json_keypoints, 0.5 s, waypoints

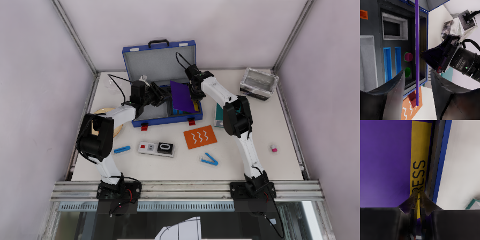R 474 -64 55, 40 8 -91, 20 -98 1, 0. L 443 90 135, 72 -55 -43, 7 -56 83, 35. Camera -179 -3 962, 50 3 -86, 0 -100 -3
{"right": {"points": [426.0, -73.4, 164.7, 471.8, -54.4, 55.0, 475.9, -74.0, 55.2]}, "left": {"points": [356.7, 155.7, 187.1, 444.5, 74.5, 158.0, 440.5, 105.4, 112.1]}}

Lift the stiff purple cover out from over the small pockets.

{"right": {"points": [428.9, -74.6, 158.5, 476.2, -54.9, 49.5, 480.1, -74.5, 49.5]}, "left": {"points": [355.8, 156.2, 185.9, 443.8, 75.4, 156.0, 439.2, 106.5, 110.1]}}
